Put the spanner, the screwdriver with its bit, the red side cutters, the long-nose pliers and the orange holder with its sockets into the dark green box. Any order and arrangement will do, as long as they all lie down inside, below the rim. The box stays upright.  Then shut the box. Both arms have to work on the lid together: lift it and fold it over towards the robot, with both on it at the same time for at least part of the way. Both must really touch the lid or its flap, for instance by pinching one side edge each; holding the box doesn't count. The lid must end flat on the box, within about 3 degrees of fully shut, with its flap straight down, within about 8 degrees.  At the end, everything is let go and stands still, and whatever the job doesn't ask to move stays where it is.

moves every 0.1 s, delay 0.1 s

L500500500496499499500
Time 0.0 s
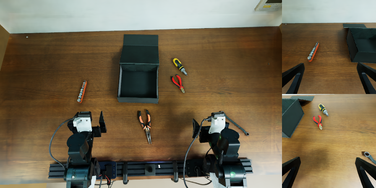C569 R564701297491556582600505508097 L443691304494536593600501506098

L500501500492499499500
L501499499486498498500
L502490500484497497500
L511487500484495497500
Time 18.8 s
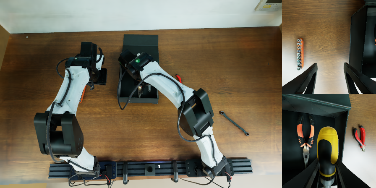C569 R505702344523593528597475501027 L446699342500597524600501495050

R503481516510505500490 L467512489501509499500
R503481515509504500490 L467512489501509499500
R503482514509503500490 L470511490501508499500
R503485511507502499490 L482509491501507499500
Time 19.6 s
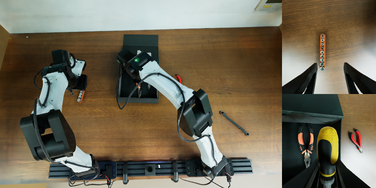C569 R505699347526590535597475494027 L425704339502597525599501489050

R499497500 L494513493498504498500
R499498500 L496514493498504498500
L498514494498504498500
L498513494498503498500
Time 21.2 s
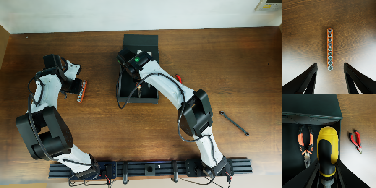C569 R505698348526590535597475494027 L419709337504597524599500484050

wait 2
R502508500 L502514504
R503516500 L503529508
R505518499 L504530505
R506529496496500499490 L504533499497499499500
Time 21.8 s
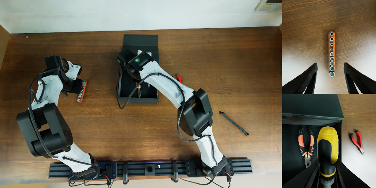C569 R505700348525590535597475493027 L419714339504597526599500484050

R504537497495499499490 L503533501
R505539495494499499490 L503531500
R505542494492499498490 L504524498
R505544493492498497490 L503513501
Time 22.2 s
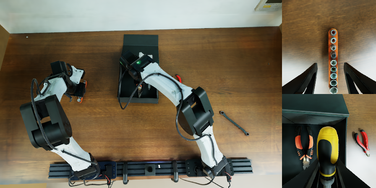C569 R506706349523591534597478492027 L419725339504597525599500484050

R504545493492498496490 L502507504
R505546491491498495490 L502506503
R505539491492498496490 L502504503
R505535492493498497490 L502502502
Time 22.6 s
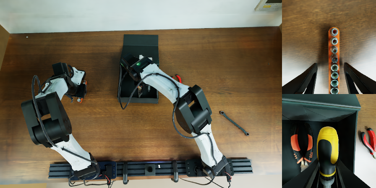C569 R506713349523592532597478493027 L419728339504597524599500484050

R505533492493499497490 L503501502
R505533492493499496490 L503501502
R505534492493499496490 L502501502
R505533493494498496490 L502501502
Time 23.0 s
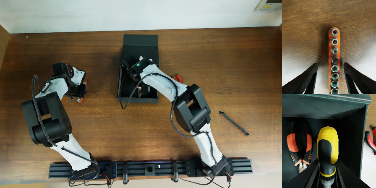C569 R506716349523593529597478494027 L419728339504597524599500484050

R505532493494499497490 L502501502
R506530492494499496490 L502501502
R506528491494499496490 L502500502
R506526491495498496490 L502501501
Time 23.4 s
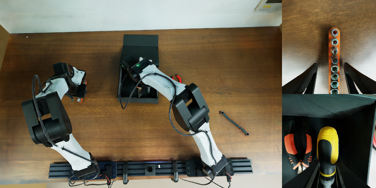C569 R506719349523593529597478494027 L419728339504597524599500484050

R506524492495498496490 L502500501
R506523492495498496490 L502500501
R506522492495499496490 L502500501
R505520493496499497490
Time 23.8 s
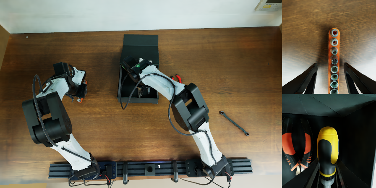C569 R506721348523593528597477495027 L419728340503597524599501485050

R503514495497499498490
R501505498
hold
hold
